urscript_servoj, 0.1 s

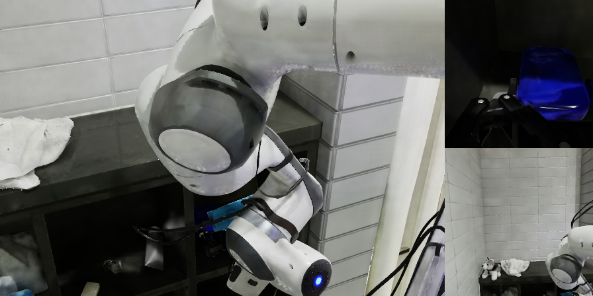R joints 10 95 -26 -96 -154 115 30, 520 -301 -261, 83 -44 -34, -47 -88 1, 73. Camera 71 422 441, 44 -74 -51, -86 -51 0
servoj([0.1760, 1.6613, -0.4452, -1.6830, -2.6858, 2.0044, 0.5314])
rq_move(45)

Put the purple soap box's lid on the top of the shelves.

servoj([0.2167, 1.5799, -0.4692, -1.7912, -2.7001, 2.0014, 0.5673])
rq_move(163)
